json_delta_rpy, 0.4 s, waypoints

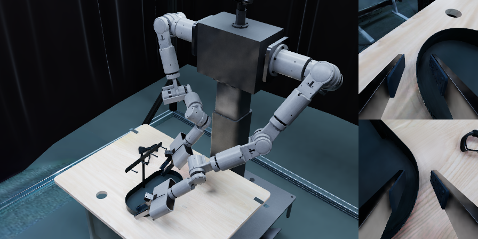R 340 -128 26, 48 -38 -79, -63 -78 0, 36. L 594 -27 25, 46 -61 -64, -80 -60 -1, 36. Base. Camera 1344 863 1276, -62 -55 -56, -66 75 0

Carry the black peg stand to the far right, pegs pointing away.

{"right": {"position": {"x": -13.2, "y": 9.2, "z": 24.6}, "rotation": {"roll": 0.0, "pitch": 0.5, "yaw": 0.7}}, "left": {"position": {"x": -12.4, "y": 11.4, "z": 30.6}, "rotation": {"roll": -0.3, "pitch": 0.4, "yaw": 1.3}}}
